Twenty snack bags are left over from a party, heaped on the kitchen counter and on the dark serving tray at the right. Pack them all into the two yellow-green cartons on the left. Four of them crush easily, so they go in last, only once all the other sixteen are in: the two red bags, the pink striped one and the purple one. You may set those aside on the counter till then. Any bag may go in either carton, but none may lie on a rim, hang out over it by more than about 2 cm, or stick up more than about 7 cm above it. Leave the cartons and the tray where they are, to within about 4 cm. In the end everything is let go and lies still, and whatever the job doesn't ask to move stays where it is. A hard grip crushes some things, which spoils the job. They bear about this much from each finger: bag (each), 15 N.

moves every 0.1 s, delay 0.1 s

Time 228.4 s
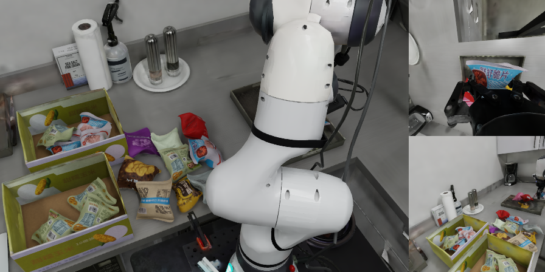C550 R583746467524597507409525467079e546594399

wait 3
R488500496
R476498492500501500500
R452495483500502500500
R432491474500504500500
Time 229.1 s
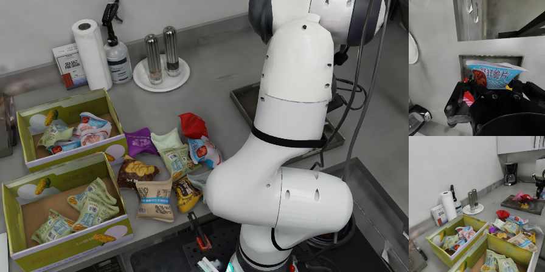C550 R580746467524597507409524466079e545594398

R417487467501506499500
R410484462501507499500
R409482459501507499500
R411481458501507500500
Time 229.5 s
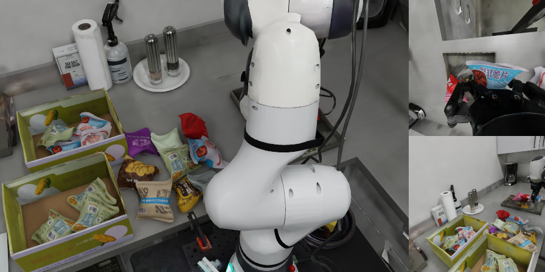C550 R556745461524597506409525467079e534590395

R414481458501508500500
R416481459502508500500
R415482459502508500500
R413483460502508500500
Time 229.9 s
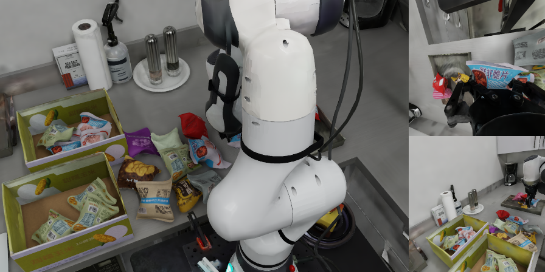C550 R528741450525597504407525471079e524584386

R413484461501508500500
R412485461501508501500
R413486462501508501500
R413486463501508500500
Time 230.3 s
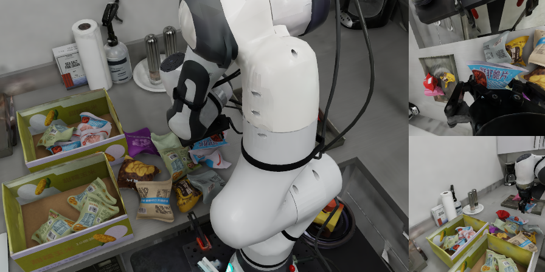C550 R500737440525597504406525475079e518581378

R413487465501508500500
R412487467501508500500
R411489468500509500500
R411491469500509500500
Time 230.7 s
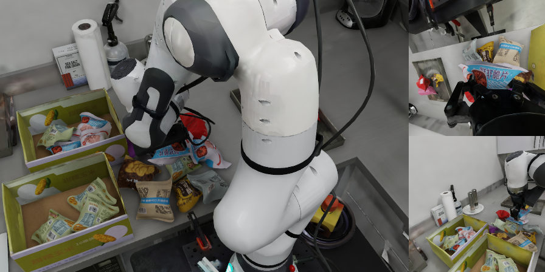C550 R473732429525597504406525479079e512580373

R410494470500509500500
R408498470500509500500
R407500469499509499500
R406502469499509499500
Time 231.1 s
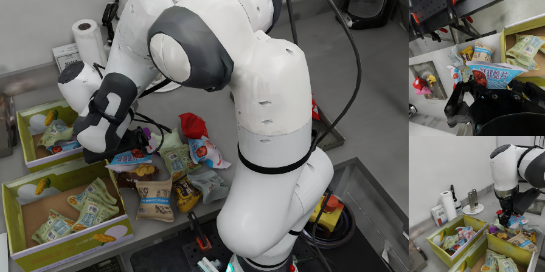C550 R446726419524597503404524483079e504582371

R405509471499508499500
R405517472499508499500
R411530477499507499500
R417542481499507499500
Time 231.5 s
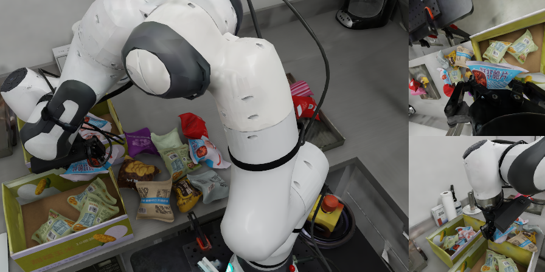C550 R420724410524597503404524486079e493589372

R427556488498506498500
R435566493499505498500
R445575499499505498500
R452581503500505498500
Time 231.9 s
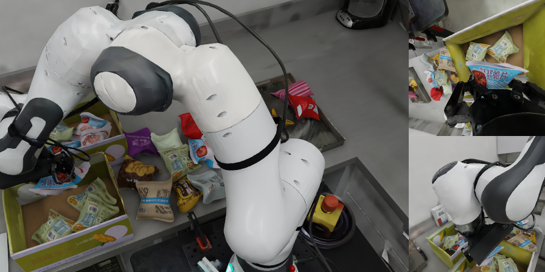C550 R400735406524597501404524488079e478602377

R464574506501504498500
R472565508502504498500
R481545507503503499508
R487528505504503499508
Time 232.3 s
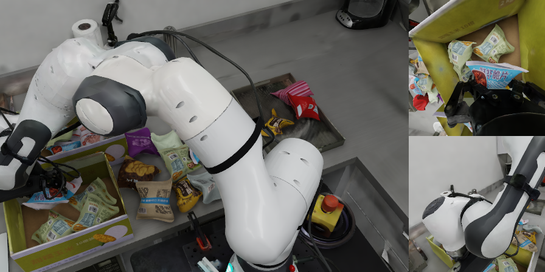C550 R390754406524597498404524489080e468618381

R492516503504502499507
R495510502504502499500
R498509501504502498500
R500510501503502498500
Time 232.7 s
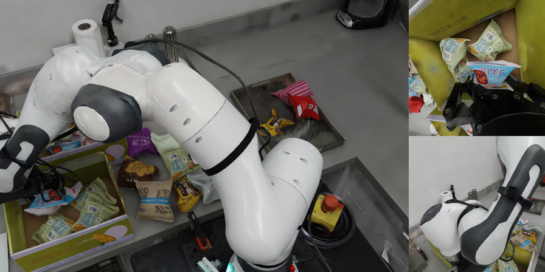C550 R388756408524597498403523489087e466623381

R501511499503502498500
R500509499
R500506500
R501503500
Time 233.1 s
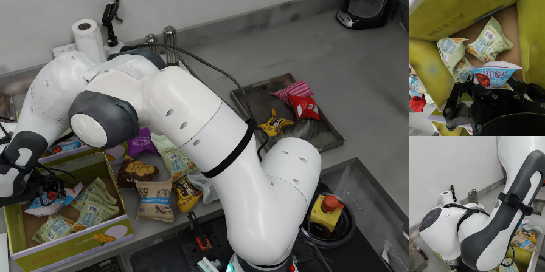C550 R388759408525597501404525492087e464624380

hold
hold
R501498500
R501498500
R501498500
R501498500
R501498500
R501498500
R501498500
R500498500
R500498499
R500498499
R500498499
R500498499
R500498499
R500499499
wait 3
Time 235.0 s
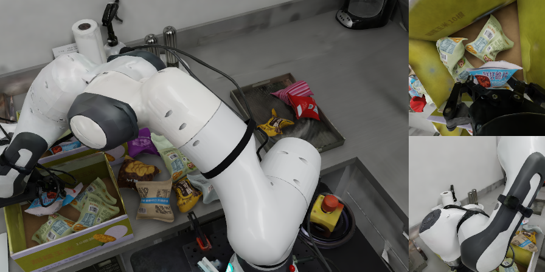C550 R388759408526597501404526492087e464625380

R501487499
R502474500
R508449503
R516429505
R537423514499501501500
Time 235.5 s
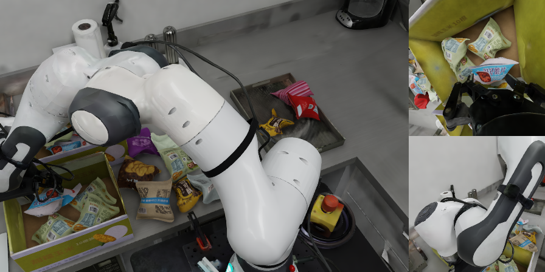C550 R387751409526597501404526493087e467620379

R556425520498503502500
R577448528497505503491
R591468531497507504491
R595491533497509506494
